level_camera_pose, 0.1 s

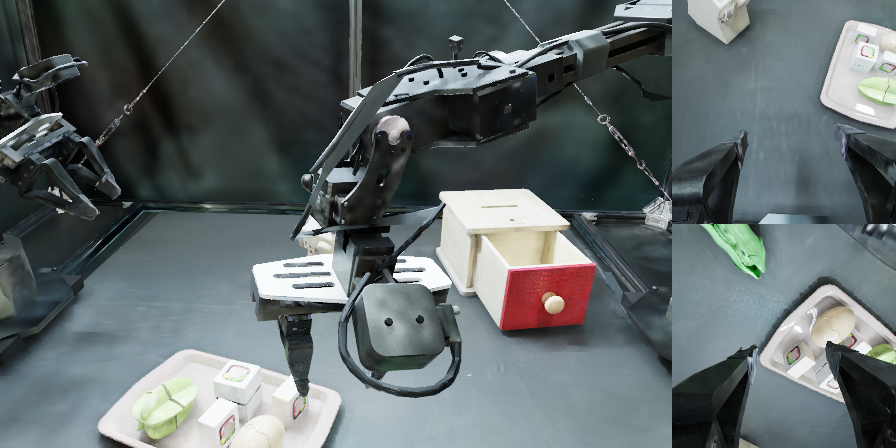R 1 304 373, -11 99 1, -96 -10 -27, 49. L -285 235 619, 76 65 1, 2 -1 -100, 69. Camera 416, 0 40 92, 100 0 0
R500576343489599501404490473049 L429559405576565501502499400069

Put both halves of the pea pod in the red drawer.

R504574339493600499411493454050
